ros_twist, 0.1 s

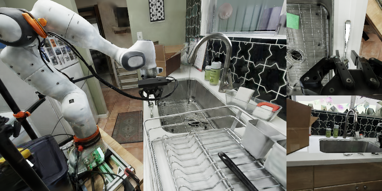R 342 -172 309, 0 -1 -100, -71 71 -1, 35. Camera -122 -626 682, 60 67 -44, 70 -70 -13

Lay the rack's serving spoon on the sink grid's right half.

twist: {linear: {x: -0.035, y: -0.131, z: 0.075}, angular: {x: 0.01, y: 0.01, z: 0.09}}
gripper: {position: 0.040}
